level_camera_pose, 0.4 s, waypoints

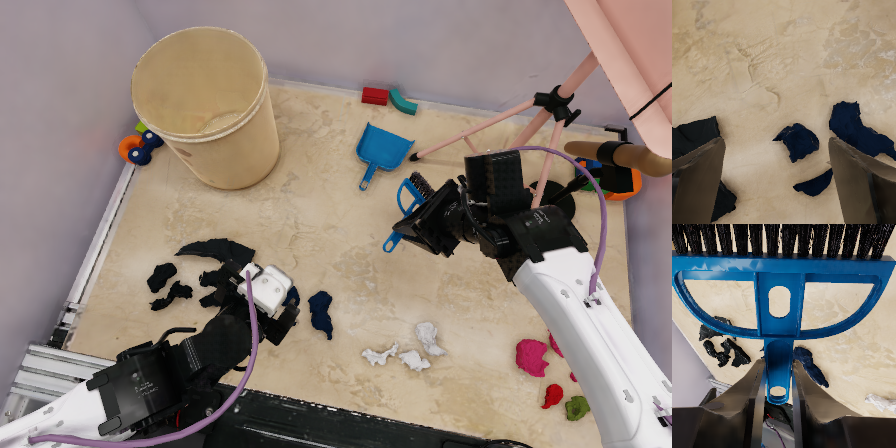R 120 594 197, -37 83 41, 65 55 -52, 18. L -111 615 99, 43 52 74, 81 14 -57, 75. Camera 755, 0 94 33, 100 0 0
R530648299463583541565555448018 L472654275543552574581514443075

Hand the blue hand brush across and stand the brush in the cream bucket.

R518637303437560550540580455000 L475642280563543565557532424076
